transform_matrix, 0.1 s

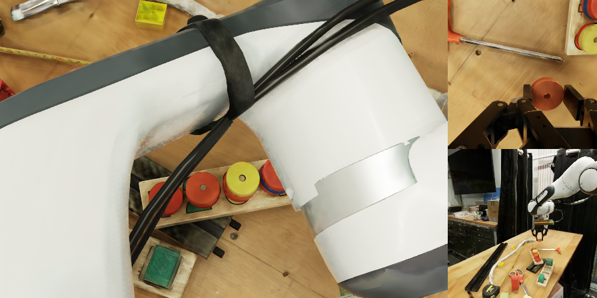R 643 -193 82, -3 0 -100, 64 77 -2, 35. Camera 461 -134 677, 20 17 -96, 64 -76 0
matrix: -0.767 0.641 -0.026 0.643 0.641 0.768 0.002 -0.193 0.021 -0.015 -1.000 0.082; gripper: 0.035

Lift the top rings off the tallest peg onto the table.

matrix: -0.771 0.636 -0.014 0.649 0.636 0.771 0.004 -0.201 0.013 -0.006 -1.000 0.049; gripper: 0.022
